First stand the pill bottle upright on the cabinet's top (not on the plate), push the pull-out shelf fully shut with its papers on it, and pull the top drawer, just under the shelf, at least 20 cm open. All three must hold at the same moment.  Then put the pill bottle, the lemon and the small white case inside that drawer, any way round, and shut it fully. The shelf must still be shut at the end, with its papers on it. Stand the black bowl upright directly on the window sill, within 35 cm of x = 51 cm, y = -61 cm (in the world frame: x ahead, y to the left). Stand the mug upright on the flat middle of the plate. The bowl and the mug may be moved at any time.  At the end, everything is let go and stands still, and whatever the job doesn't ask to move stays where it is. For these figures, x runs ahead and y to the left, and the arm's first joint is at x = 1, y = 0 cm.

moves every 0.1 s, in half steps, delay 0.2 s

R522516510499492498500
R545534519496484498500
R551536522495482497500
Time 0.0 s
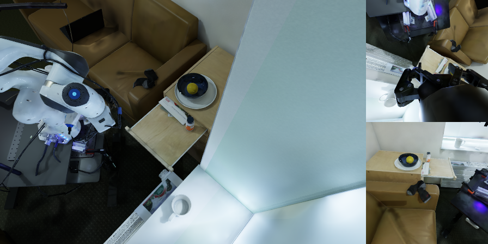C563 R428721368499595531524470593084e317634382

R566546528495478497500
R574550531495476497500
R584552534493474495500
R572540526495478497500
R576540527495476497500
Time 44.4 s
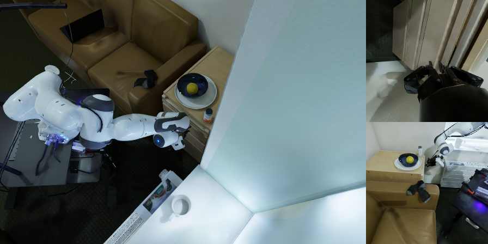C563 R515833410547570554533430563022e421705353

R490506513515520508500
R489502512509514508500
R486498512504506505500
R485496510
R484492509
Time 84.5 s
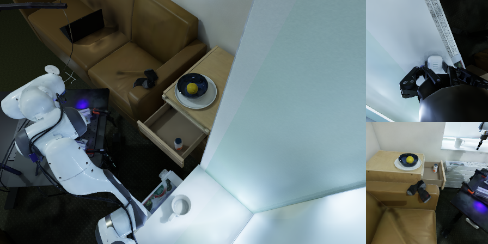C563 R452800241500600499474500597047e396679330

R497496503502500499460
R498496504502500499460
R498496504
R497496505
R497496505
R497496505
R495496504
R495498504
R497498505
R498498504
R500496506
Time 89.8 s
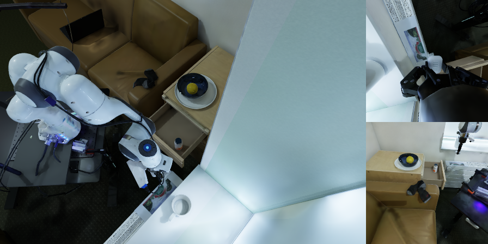C563 R471797332500600502452498588045e398650367

R520502564493498501490
R522502566493498501490
R524504574496496501490
R521502558
R522504563496498501490
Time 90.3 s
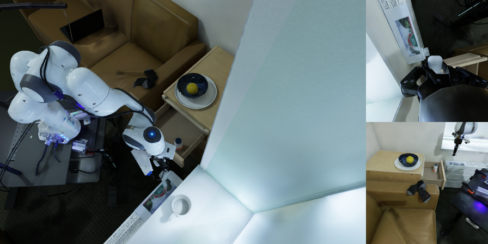C563 R474799346500600502448499586045e400649372

R523506564494498500490
R527508574494498500490
R524508561494498500490
R525510563494498500490
R527512566493498501490
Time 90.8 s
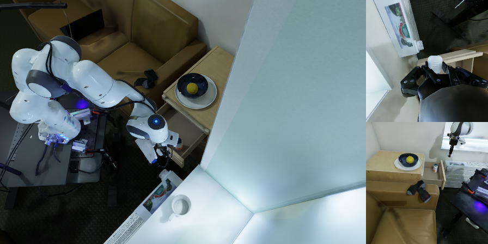C563 R478799361500600502445498583045e401649377

R531516573493498501490
R528516560
R532520562496498501490
R536524564494498500490
R543528571494496500490
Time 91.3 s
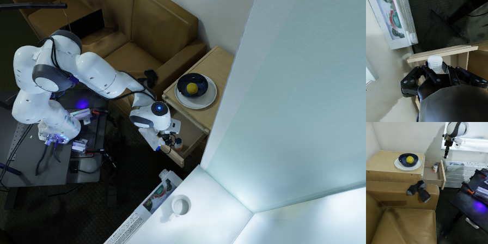C563 R480799376500600502442499581045e402649383

R539526558
R542536561
R545544562494498500490
R546550569
R544546555
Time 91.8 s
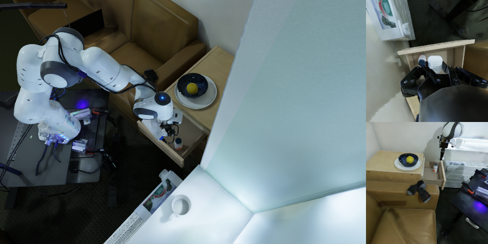C563 R482802390500600502439498579045e405651388

R543560550494500500490
R543572547
R544586549494500500490
R541576539
R540586532
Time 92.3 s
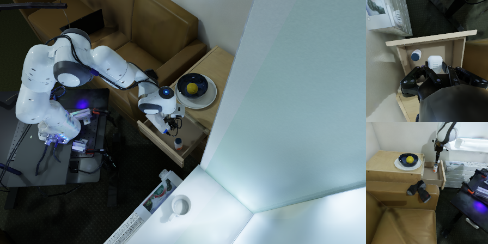C563 R486808402500600502437498578045e410657393

R541594526
R541604523494502500490
R537590519494502500490
R537596519495502497490
R537600519495502497490
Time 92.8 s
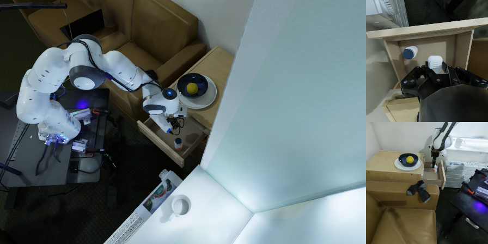C563 R488821408499600502436498577045e417668397

R537608521495502497490
R531588515494502500490
R530588511494504500490
R531582505495504497490
R528580502495504497490
